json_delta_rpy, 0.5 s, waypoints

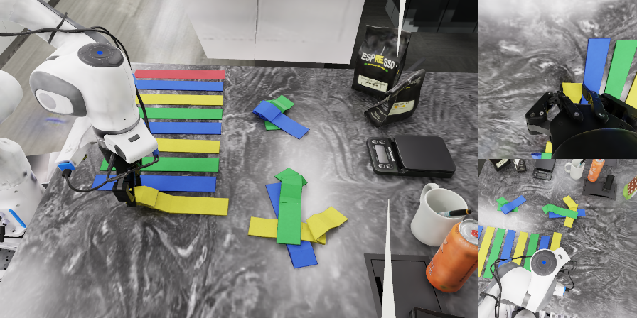R 329 -159 36, -1 1 -100, 17 99 1, 50. Camera 472 -766 711, 11 71 -70, 99 -14 1

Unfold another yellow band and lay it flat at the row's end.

{"arm": {"position": {"x": -24.5, "y": -1.8, "z": -18.4}, "rotation": {"roll": -0.6, "pitch": -0.5, "yaw": 1.5}, "grip": 0.11}}
